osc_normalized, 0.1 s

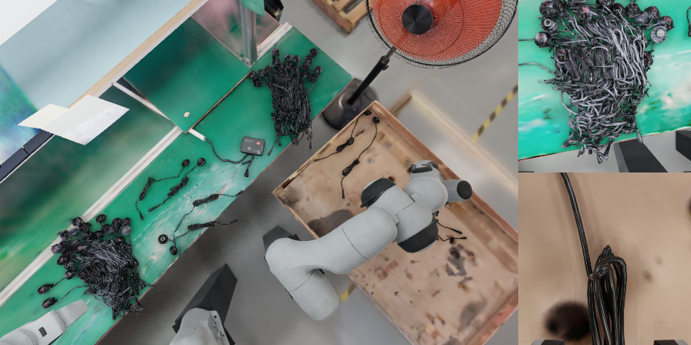R -142 -899 62, 3 -2 -100, 85 -52 3, 47. L 307 397 453, 4 -3 -100, 0 -100 3, 78. Camera 226 -239 1246, 13 -10 -99, -59 -81 0

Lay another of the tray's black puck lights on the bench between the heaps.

[0.002, 0.002, -0.003, 0.000, 0.000, 0.000, -0.22, 0.000, 0.000, 0.000, 0.000, 0.000, 0.000, -1.00]
